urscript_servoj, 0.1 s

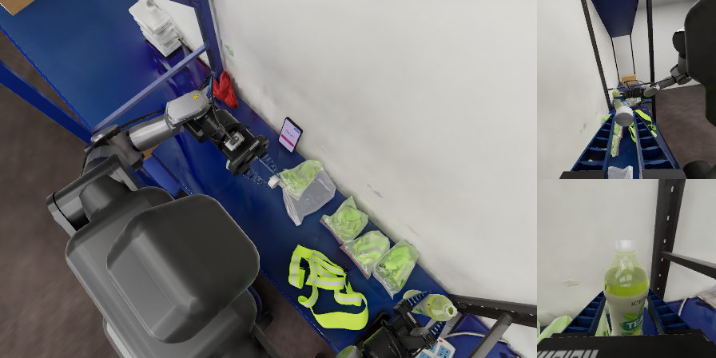R joints 16 -44 -3 -93 135 18 90, 431 -471 190, 99 -9 -5, -9 -100 -1, 65. L joints -8 42 -5 -113 -48 -66 -3, 290 52 358, 5 -100 8, -99 -6 -15, 29. Camera 144 -105 1104, 18 21 -96, 76 -65 0
servoj([0.2822, -0.7626, -0.0445, -1.6205, 2.3641, 0.3159, 1.5635]) # right
rq_move(90) # right
servoj([-0.1398, 0.7283, -0.0788, -1.9777, -0.8396, -1.1538, -0.0575]) # left
rq_move(181) # left

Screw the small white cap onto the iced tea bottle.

servoj([0.2816, -0.7627, -0.0468, -1.6234, 2.3645, 0.3224, 1.5614]) # right
rq_move(194) # right
rq_move(255) # left
